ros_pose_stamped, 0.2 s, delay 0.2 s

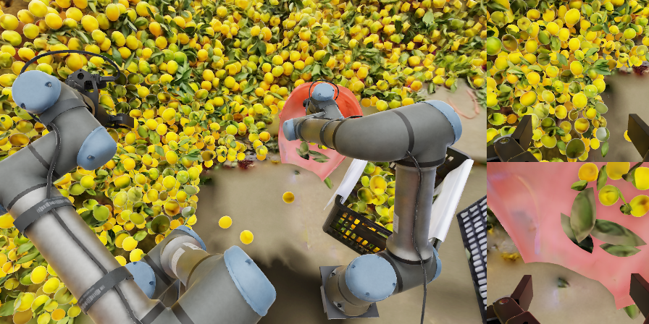R 653 -289 185, 10 -1 -100, -7 -100 0, 88. L 378 376 609, 47 -2 -88, 0 -100 2, 87. Camera -159 30 1239, 55 -2 -84, -3 -100 0
right_pose: {position: {x: 0.6530, y: -0.2893, z: 0.1848}, orientation: {x: 0.998, y: -0.036, z: 0.049, w: 0.004}}
right_gripper: {position: 0.0876}
left_pose: {position: {x: 0.3778, y: 0.3764, z: 0.6086}, orientation: {x: 0.970, y: 0.001, z: 0.241, w: 0.011}}
left_gripper: {position: 0.0871}

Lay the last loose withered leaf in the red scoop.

right_pose: {position: {x: 0.6429, y: -0.2839, z: 0.1968}, orientation: {x: 0.998, y: -0.036, z: 0.050, w: 0.004}}
right_gripper: {position: 0.0875}
